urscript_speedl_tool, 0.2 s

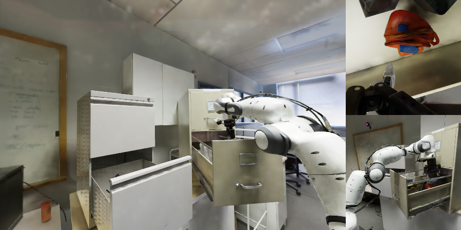R 414 189 954, 10 99 11, 20 -13 97, 89. Camera 538, 0 -3 100, 100 2 0

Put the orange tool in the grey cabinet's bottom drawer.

speedl(in_tool([-0.012, -0.011, 0.092, 0.22, -0.05, -0.07]), a=5)
rq_move(14)
